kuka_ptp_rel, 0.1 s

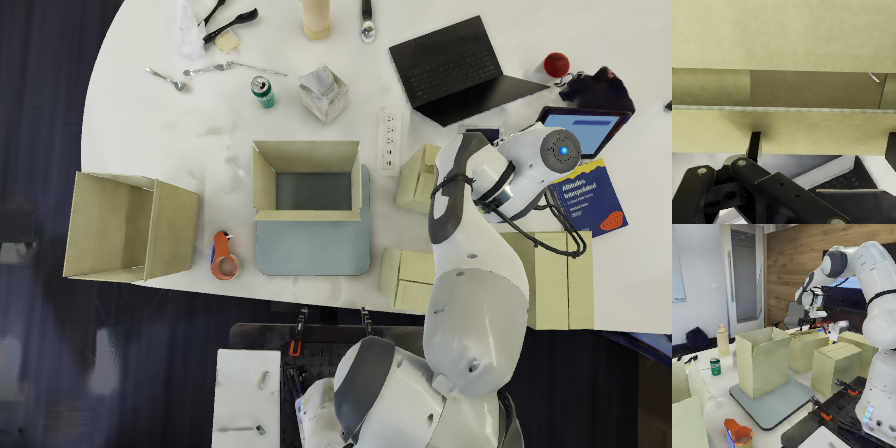R joints -18 40 -13 -91 18 139 -30, 648 -357 283, 16 -3 -99, 20 98 0, 88. Camera 451 8 1107, 4 -2 -100, 1 -100 2

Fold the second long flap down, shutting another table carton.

PTP_REL {A1 -0.19, A2 0.91, A3 0.09, A4 1.37, A5 0.00, A6 -0.51, A7 0.22}
